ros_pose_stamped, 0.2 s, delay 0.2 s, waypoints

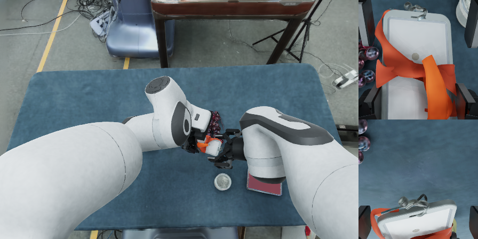R 439 -146 116, 23 62 -75, -93 36 1, 80. L 459 -93 123, -16 -39 -90, -94 35 1, 54. Camera 226 -27 851, 40 1 -91, 2 -100 -1
right_pose: {position: {x: 0.4387, y: -0.1456, z: 0.1163}, orientation: {x: -0.527, y: 0.772, z: 0.203, w: 0.290}}
right_gripper: {position: 0.0799}
left_pose: {position: {x: 0.4589, y: -0.0934, z: 0.1226}, orientation: {x: 0.557, y: -0.801, z: 0.119, w: 0.183}}
left_gripper: {position: 0.0542}

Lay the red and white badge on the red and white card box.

right_pose: {position: {x: 0.4401, y: -0.1445, z: 0.1113}, orientation: {x: -0.528, y: 0.777, z: 0.192, w: 0.285}}
right_gripper: {position: 0.0800}
left_pose: {position: {x: 0.4589, y: -0.0928, z: 0.1219}, orientation: {x: 0.558, y: -0.801, z: 0.120, w: 0.181}}
left_gripper: {position: 0.0382}
